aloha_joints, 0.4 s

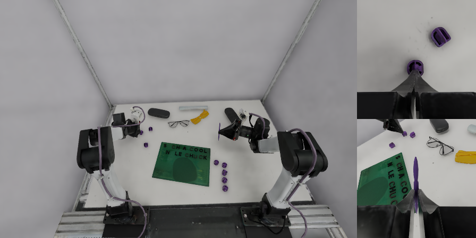R joints -2 105 41 58 -70 13, 376 -156 139, 38 92 -4, 87 -37 -31, 6. L joints 10 110 59 8 28 23, 455 325 35, 69 -34 -64, -44 -90 1, 1. Camera -115 52 825, 64 3 -76, 1 -100 -3
[0.179, 1.923, 1.025, 0.140, 0.482, 0.408, 0.01, -0.026, 1.841, 0.713, 1.014, -1.218, 0.221, 0.07]

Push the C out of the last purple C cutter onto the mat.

[0.170, 1.820, 1.085, -0.004, 0.446, 0.373, 0.00, -0.016, 1.842, 0.715, 1.016, -1.205, 0.225, 0.00]
